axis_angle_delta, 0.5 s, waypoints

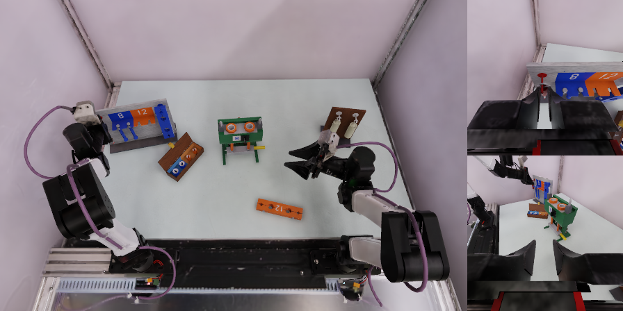R 268 -143 190, 40 92 0, 92 -40 -1, 39. L 415 479 156, 95 20 -24, 21 -98 0, 13. Camera -179 16 960, 51 2 -86, 1 -100 -1

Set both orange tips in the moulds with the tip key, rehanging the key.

right position: 0.0 0.0 0.0; rotation: 0.02 -1.00 0.00 0.1; gripper: 3.8
left position: -3.5 -0.8 0.2; rotation: 0.62 0.71 0.33 0.6; gripper: 0.0
